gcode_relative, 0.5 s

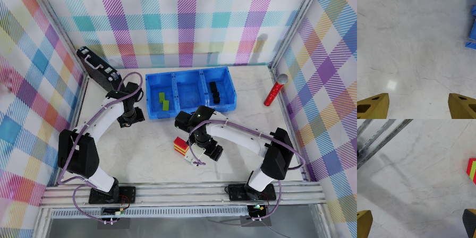R 142 -97 152, -9 -13 -99, 58 80 -16, 87. L 308 222 121, 18 7 -98, 34 -94 -1, 58. Camera -156 3 957, 49 1 -87, -2 -100 -2

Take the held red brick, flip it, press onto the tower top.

M2
